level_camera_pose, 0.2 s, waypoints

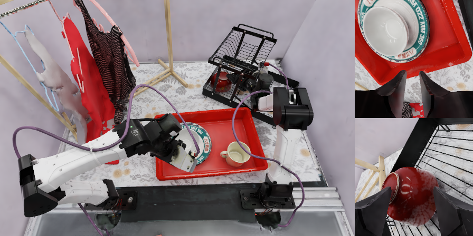R 263 774 702, -40 14 91, 65 74 18, 66. L -44 676 271, 42 90 11, -43 31 -85, 21. Camera 850, -2 86 52, 100 3 0
R566693426460514591565574518066 L489669318542590511457531415021

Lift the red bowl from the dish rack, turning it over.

R572696421458518589566574516066 L489669318542590511456531415022
